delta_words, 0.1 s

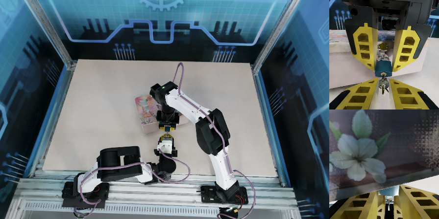R 16 877 397, -1 97 -22, 100 -1 -8, 23. L 14 889 362, 7 6 100, 99 -9 -6, 13. Camera 965, 0 87 50, 100 0 0

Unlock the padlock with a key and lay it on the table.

R right 0 tipaway 0 close 11 L left 1 away 2 tipaway 0 close 13
